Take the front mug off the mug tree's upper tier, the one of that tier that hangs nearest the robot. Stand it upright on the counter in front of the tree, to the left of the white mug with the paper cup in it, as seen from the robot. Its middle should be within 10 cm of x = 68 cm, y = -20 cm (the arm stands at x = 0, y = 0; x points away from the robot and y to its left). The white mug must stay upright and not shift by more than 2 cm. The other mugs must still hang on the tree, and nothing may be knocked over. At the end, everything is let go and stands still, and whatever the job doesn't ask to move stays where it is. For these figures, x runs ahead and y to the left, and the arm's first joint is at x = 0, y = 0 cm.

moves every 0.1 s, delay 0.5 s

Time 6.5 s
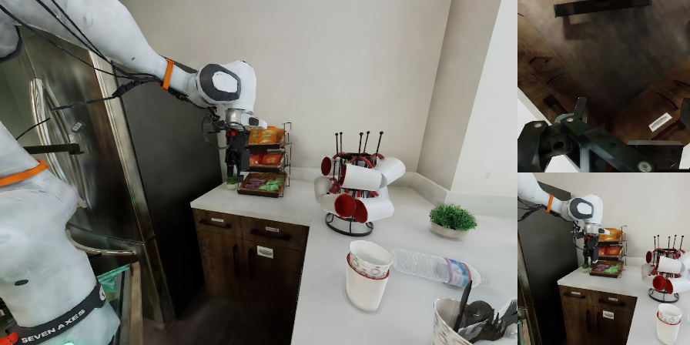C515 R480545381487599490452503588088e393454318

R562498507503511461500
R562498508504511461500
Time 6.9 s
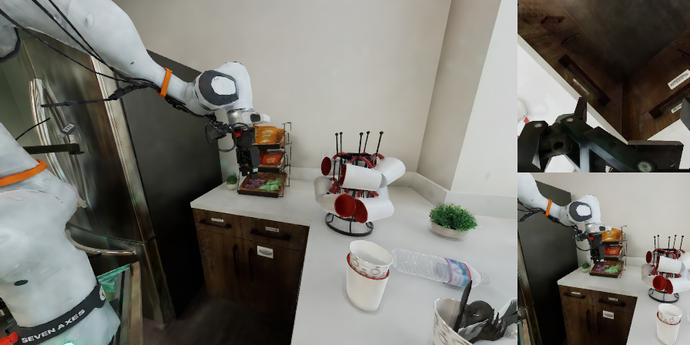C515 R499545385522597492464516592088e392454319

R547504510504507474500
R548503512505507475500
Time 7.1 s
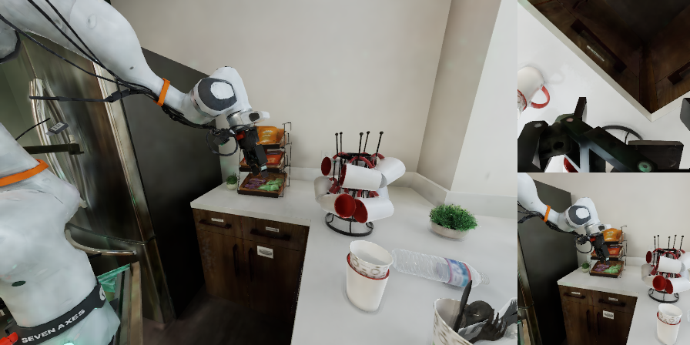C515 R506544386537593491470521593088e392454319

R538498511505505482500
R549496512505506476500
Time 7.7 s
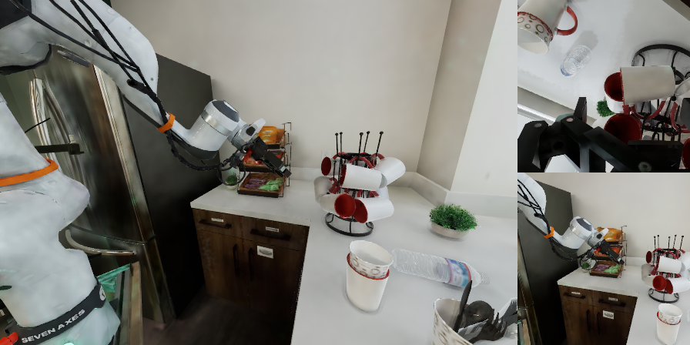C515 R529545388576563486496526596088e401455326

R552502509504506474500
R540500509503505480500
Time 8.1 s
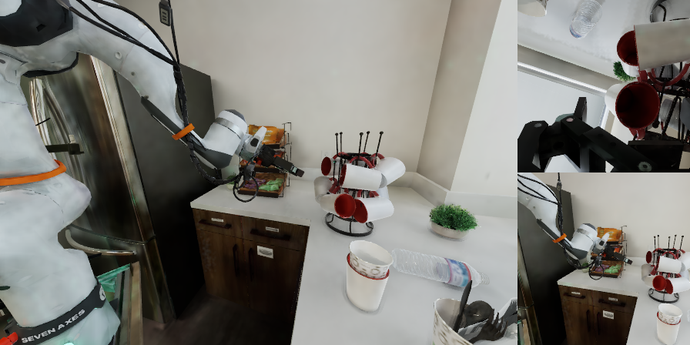C515 R542544387590540482509524597088e412457330

R514494506501501493500
R509493505501501495500
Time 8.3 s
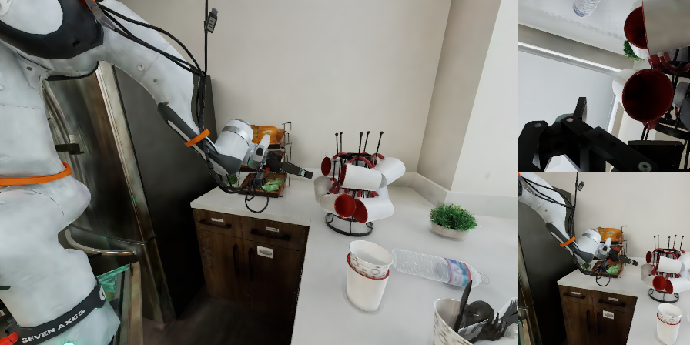C515 R551545387594527478517520597088e420461334

R507493504500500496500
R506494504500500497500
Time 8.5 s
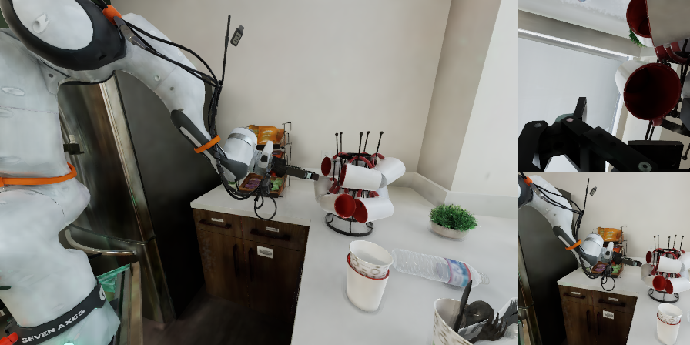C515 R554546388595522477519518596088e423462335

R506495503500500497500
R505497503
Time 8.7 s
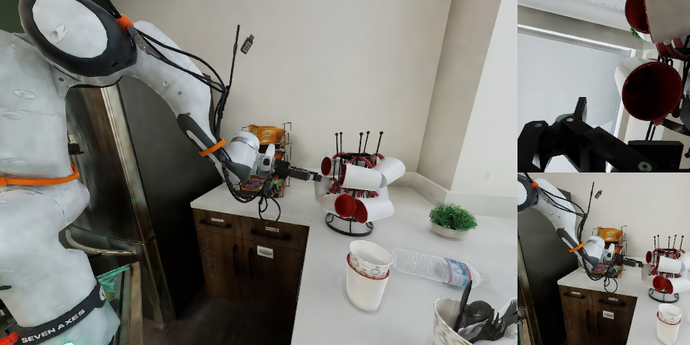C515 R556546388595520477520517596088e425463336

R504499502
R502501501
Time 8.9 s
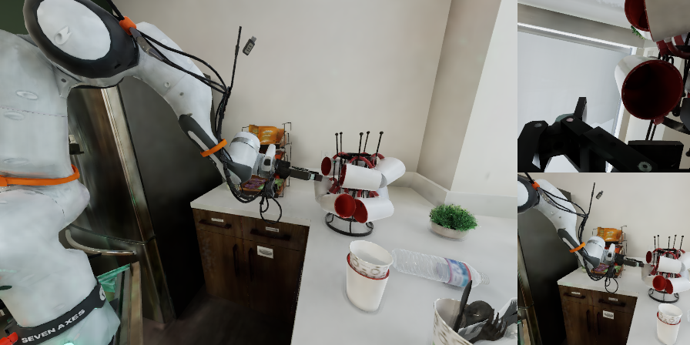C515 R556546388595519477520517597088e425464336

hold
hold
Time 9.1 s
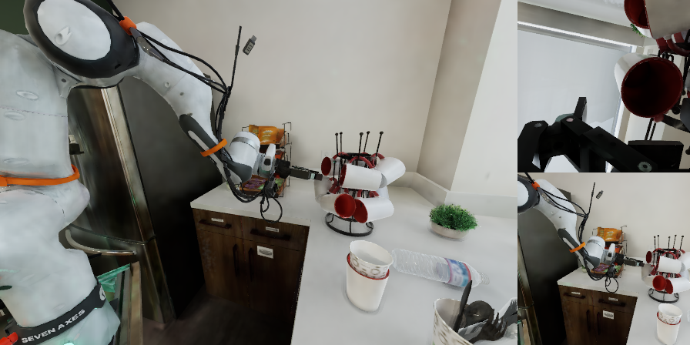C515 R556545389596518477520516597088e426464336

hold
hold
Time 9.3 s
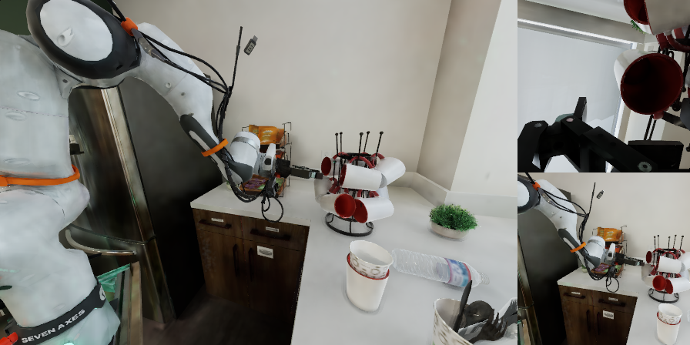C515 R557545389596517477521516597088e426464337

hold
R512499495500500500460
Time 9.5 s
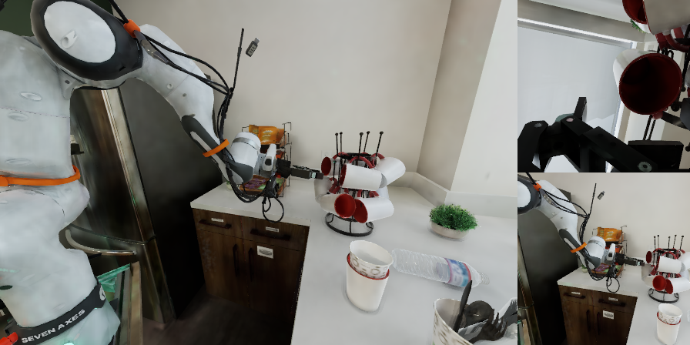C515 R557545389596516477521516597088e426464337

R525499491500500500460
R542502486500500500460
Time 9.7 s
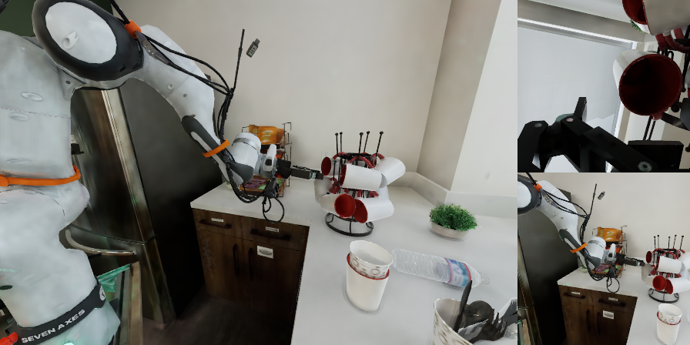C515 R558545389596516477521516597088e427464337

R554507485500500501460
R555512487501499503470
R552514491501499503480
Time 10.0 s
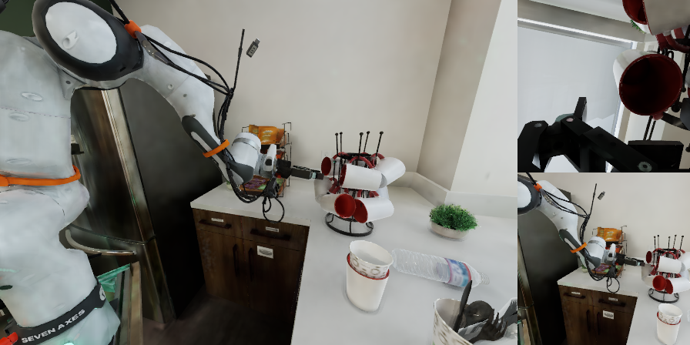C515 R559544389596516476521516596081e427465337

R540512496501498503490
R529510500500498503500
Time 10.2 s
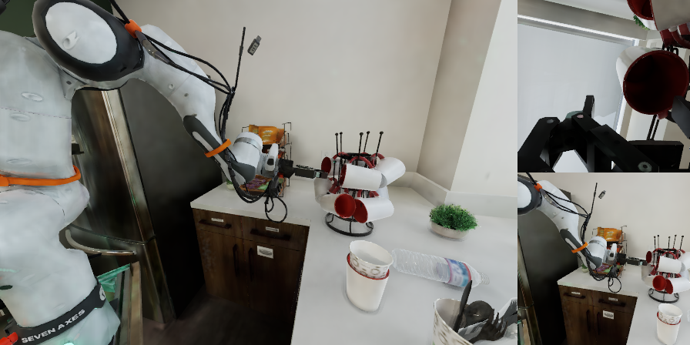C515 R562543387596514476522516596066e429465337

R518507503500498503500
R510504504500498503500
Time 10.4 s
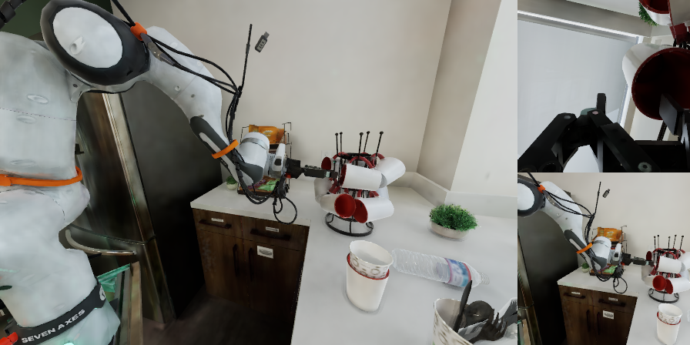C515 R570544384596514475523516596046e432468337

R506502504499498504500
R504502503499497504500
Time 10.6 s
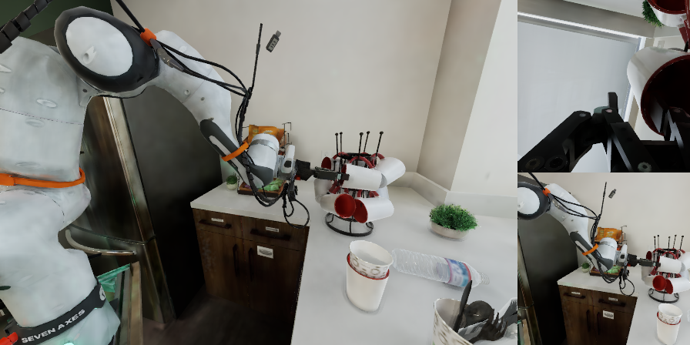C515 R576545382596514474523515596035e436470337

R503502503499498504500
R502502502499498504500
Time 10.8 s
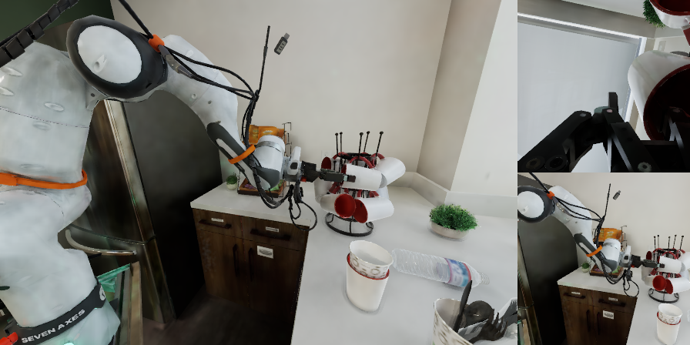C515 R579546382596514474524515596035e439472338

R502502500499498503500
R501502499
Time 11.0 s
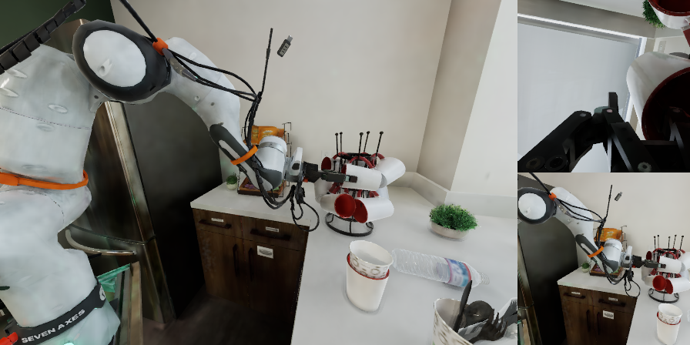C515 R580546382596514474524514596035e439473338

hold
hold
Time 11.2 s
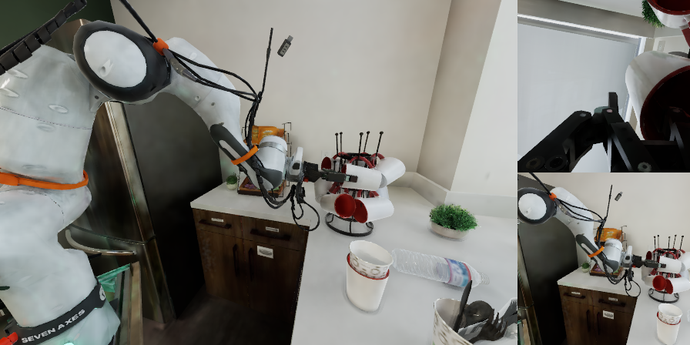C515 R580546382596514475523515596035e439473338

R499499502
R499499502
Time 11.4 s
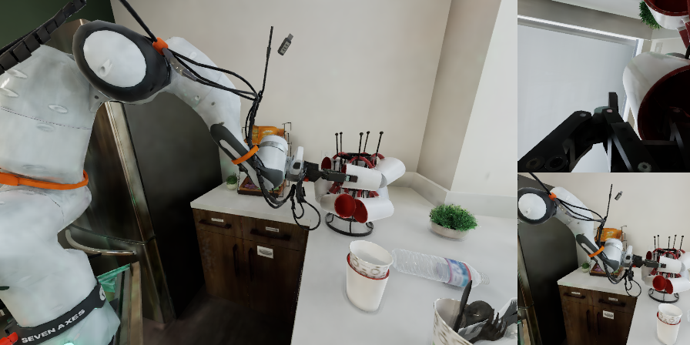C515 R581547383596516476521516596035e439473337

hold
hold
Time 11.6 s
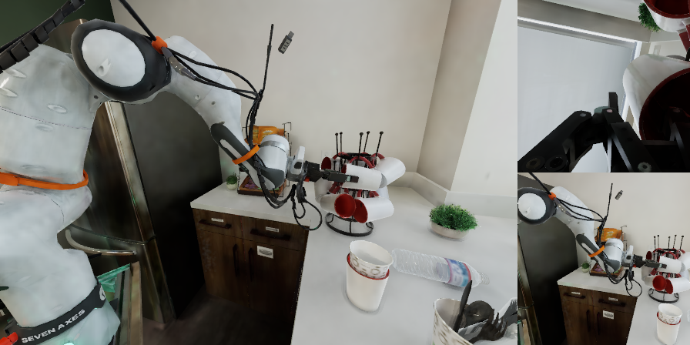C515 R581547382596516476521516596035e440473337

hold
hold
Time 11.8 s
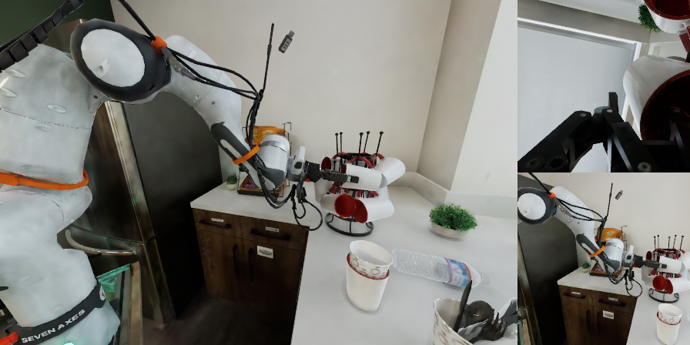C515 R581547382596517477521516596035e440473337

R499499499500501500465
R499499499500501500465
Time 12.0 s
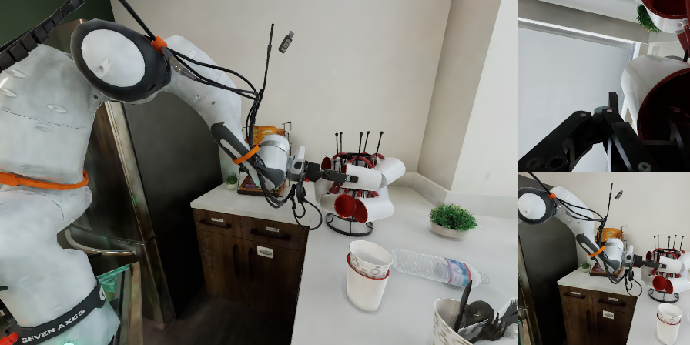C515 R581547383596517477520516597035e440473337

R499499499500501500468
R499499499500501500478
R499499499500501500488
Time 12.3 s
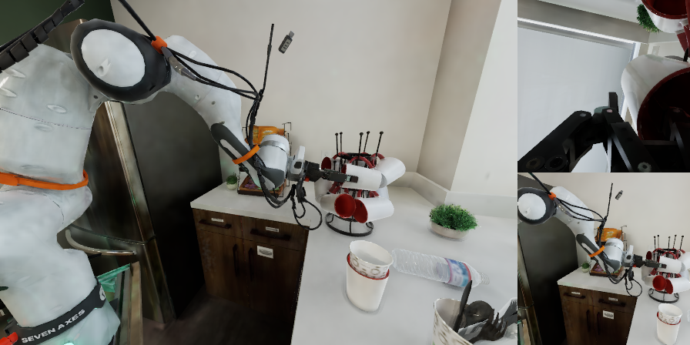C515 R581547383596517477521516597034e440473337

R499500498500501500495
R499495497497500501495
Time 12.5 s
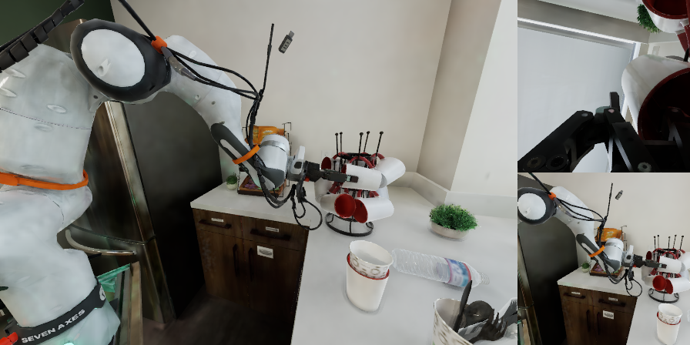C515 R581547383596517477521516597023e440473337

R500491497493499502495
R500479495486498505495
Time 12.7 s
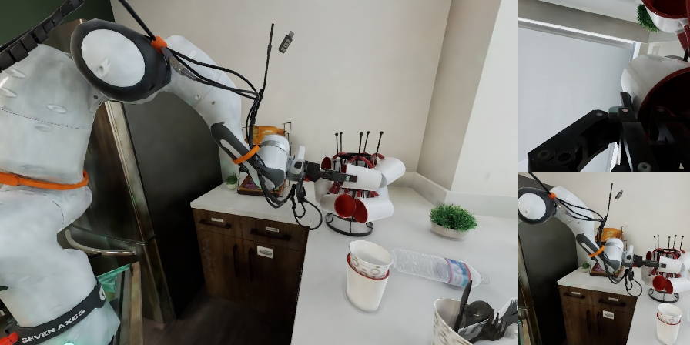C515 R581547383596516477520516597006e440473337

R500469493480496507495
R500460493477495508495
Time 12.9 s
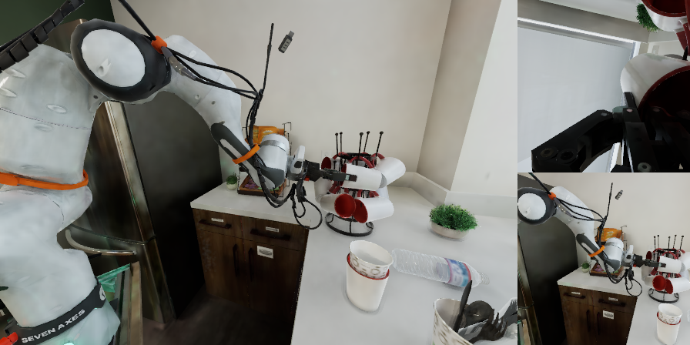C515 R581547383596517477521516597006e440473337

R501452493476495508495
R501445494475495508495
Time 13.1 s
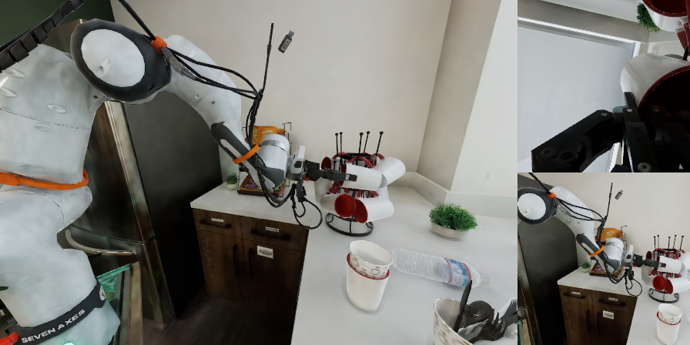C515 R581546383596516477520518596006e439472337

R501441496475495508495
R501436497474494508495
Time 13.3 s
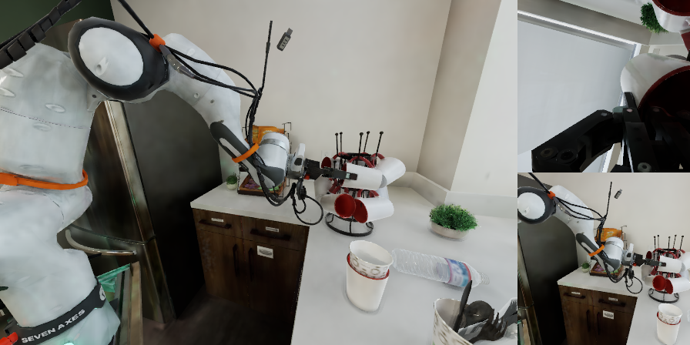C515 R581543382595518476518531593006e438471336

R501433498474494508495
R501429498478494506495
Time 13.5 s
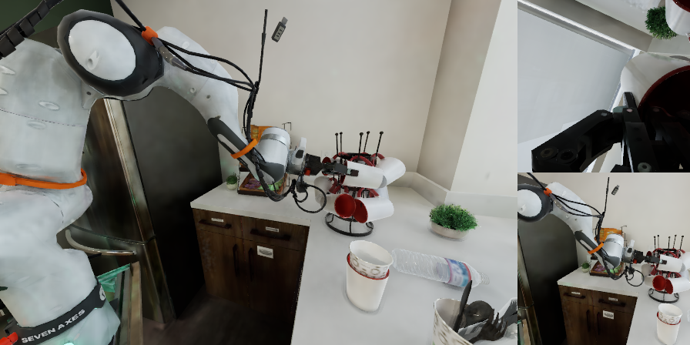C515 R581539381595519476515541590006e437470335

R501427498481495505495
R501433498488496503495
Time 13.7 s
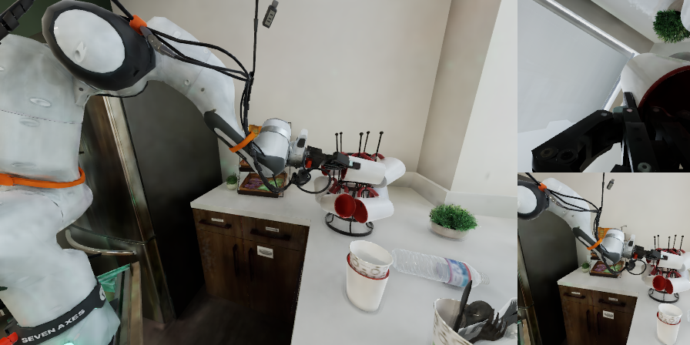C515 R581530380594521475510556582006e433468334

R501439498493498501495
R501454499497498500495
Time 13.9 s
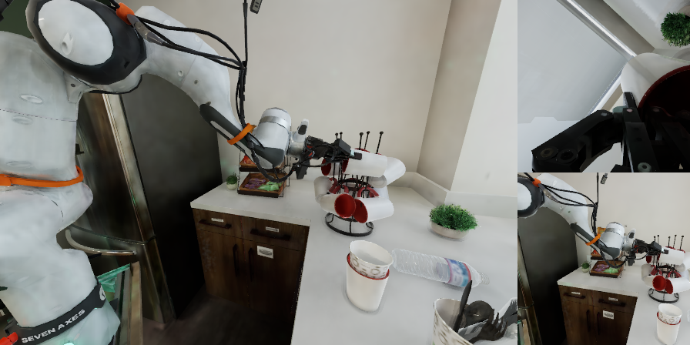C515 R581521380594522474505567574006e431466333

R501466499
R501479500
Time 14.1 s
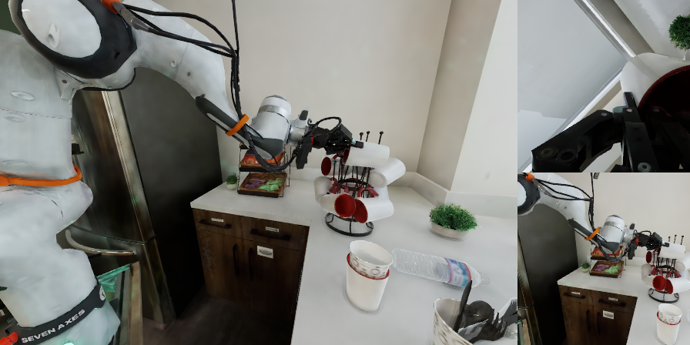C515 R581512380594523474501574568006e428464332

R502486499
R502489500
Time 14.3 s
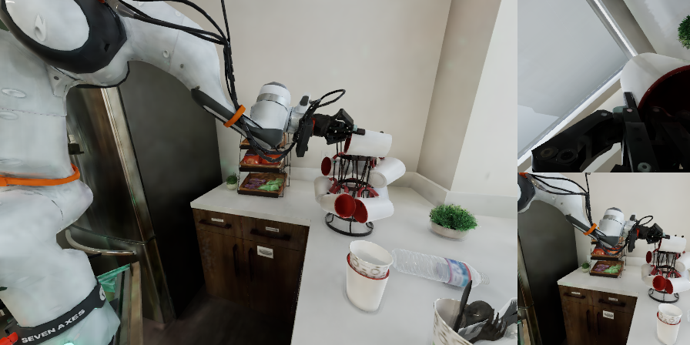C515 R581504379594523474500576565006e426463331

R502489500
R502489500
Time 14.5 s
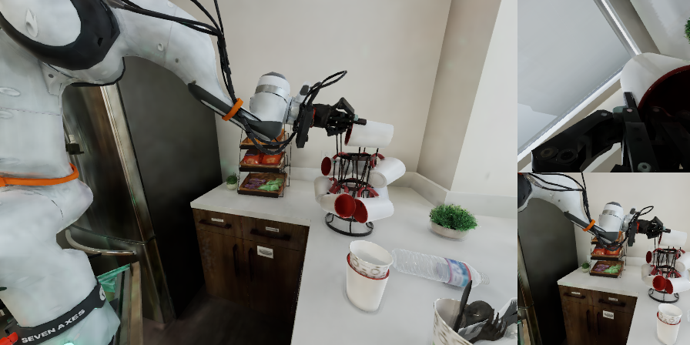C515 R581500379594523474499577564006e426463331

R502489500
R501490500
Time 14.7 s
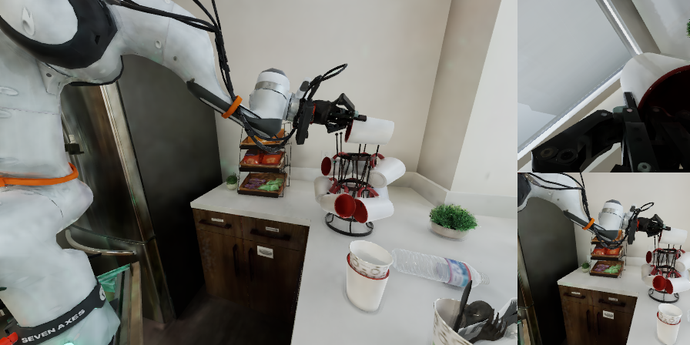C515 R581499379594523474499577564006e425462331

R500493500
R499496500
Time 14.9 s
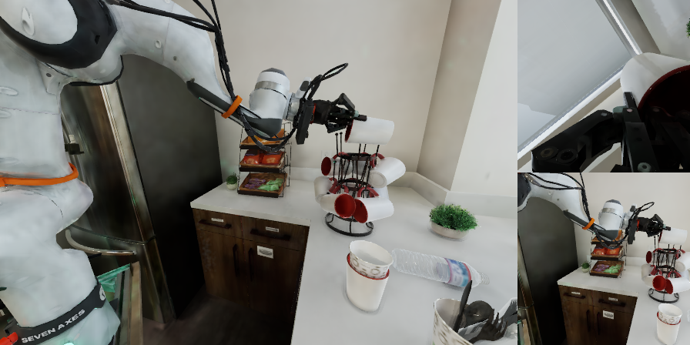C515 R581499379594523474499577564006e425462331

hold
hold
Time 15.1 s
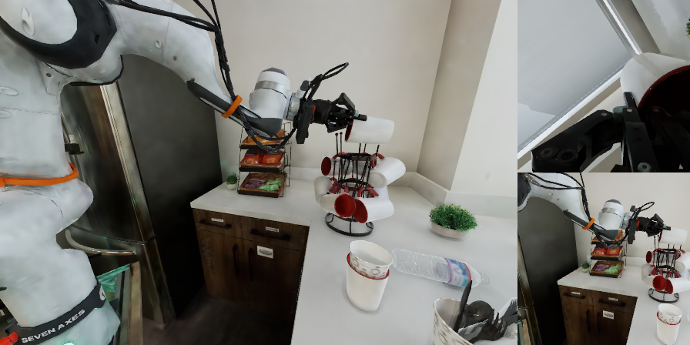C515 R581499379594523474499577564006e425462331

R499502501
R499502501
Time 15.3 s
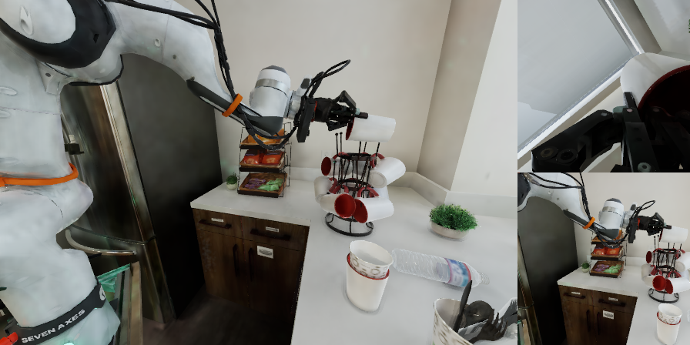C515 R582497379594522475499577564006e425462331

hold
hold
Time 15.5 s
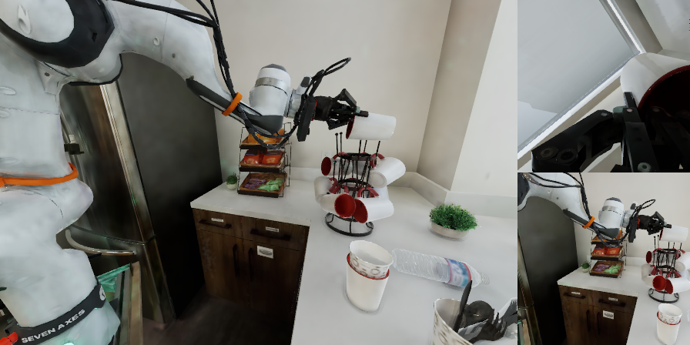C515 R582496379594522475499577564006e425462331

hold
hold
R491503492504504503495
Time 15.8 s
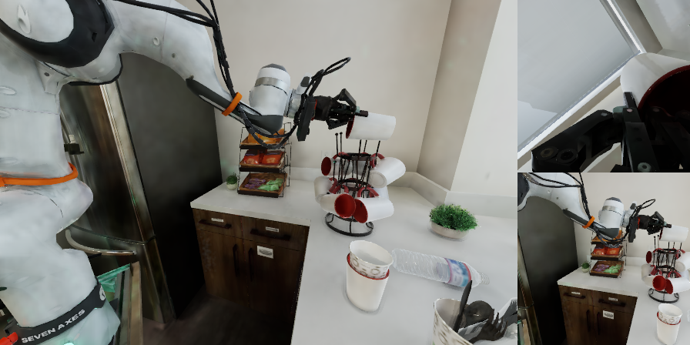C515 R581496379594522475499577564006e425462331

R482504484507506505495
R467513474513511510495
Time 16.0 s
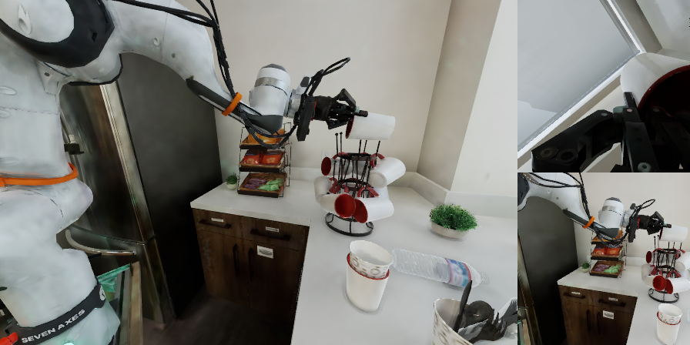C515 R581496379594522475499577564006e425462331

R454519465516515513495
R444534462520519516495
R439546462521522518495
R441560467522523520495
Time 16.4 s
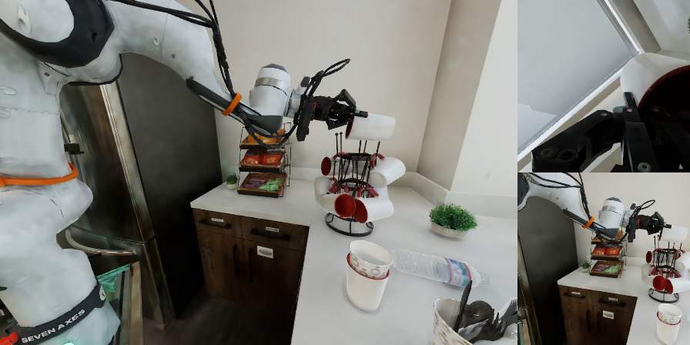C515 R580498378593527474498573569006e424462330

R445568472523523521495
R453575478523523520495
